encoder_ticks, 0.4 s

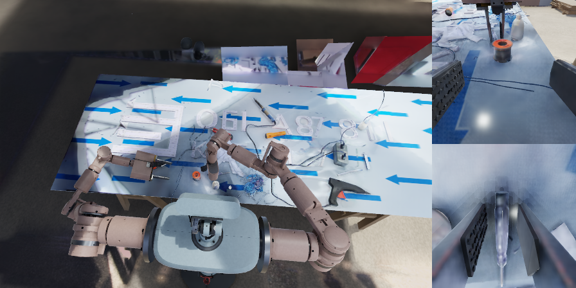R joints -20 114 9 -35 66 84 -43, 403 19 19, 0 1 -100, 98 21 0, 27. L joints -98 -55 109 -92 -105 74 85, 376 255 82, 0 -94 -34, -100 0 0, 80. Camera -108 -20 1301, 48 2 -88, 7 -100 2
1818,3347,2148,1648,2796,3007,1554,27,937,1421,3287,999,852,2886,3018,80

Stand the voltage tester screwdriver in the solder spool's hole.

1803,3347,2180,1643,2754,3017,1548,4,940,1418,3288,996,853,2884,3019,82
